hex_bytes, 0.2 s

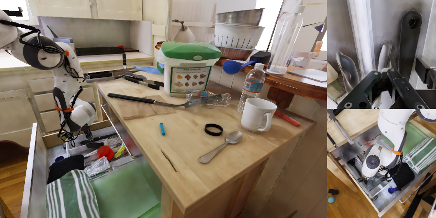R -450 693 856, 11 97 23, -48 -15 86, 36. Camera 310, 2 47 88, 100 -4 0

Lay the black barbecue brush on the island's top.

804802832800800800982
